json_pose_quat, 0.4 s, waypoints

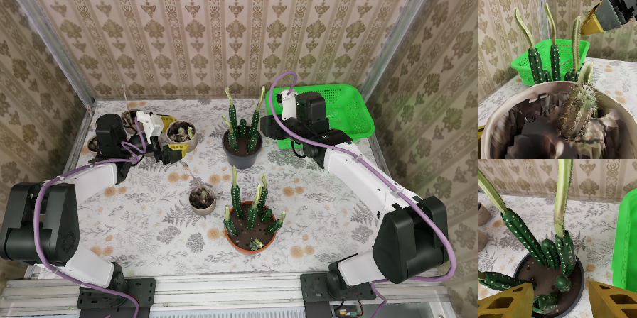R 422 -130 237, 73 45 -52, 38 -89 -24, 39. L 384 131 223, 36 -93 -10, -93 -36 -1, 83. Camera -91 -12 840, 54 -3 -84, -3 -100 2
{"right": {"position": [0.422, -0.130, 0.237], "rotation": [0.199, -0.864, -0.116, -0.447], "gripper": 0.039}, "left": {"position": [0.384, 0.131, 0.223], "rotation": [0.376, 0.609, -0.422, 0.557], "gripper": 0.083}}

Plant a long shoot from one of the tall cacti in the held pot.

{"right": {"position": [0.428, -0.146, 0.270], "rotation": [0.211, -0.830, -0.099, -0.506], "gripper": 0.040}, "left": {"rotation": [0.375, 0.609, -0.422, 0.557], "gripper": 0.073}}
